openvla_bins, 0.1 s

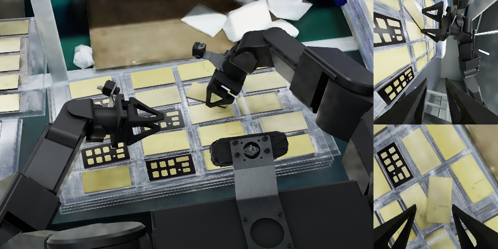R 66 -75 1498, -43 50 75, 31 -70 65, 72. L -63 -5 1333, 95 3 32, 26 -64 -72, 36. Camera 1170, 0 -62 -78

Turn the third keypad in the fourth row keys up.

128 128 128 128 128 128 189 128 127 128 128 128 128 92
